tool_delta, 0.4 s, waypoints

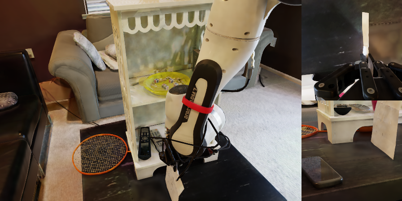R 73 617 544, -1 100 5, -99 0 -15, 9. Camera 798, -2 51 86, 100 4 0

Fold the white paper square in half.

R499501502500500500491
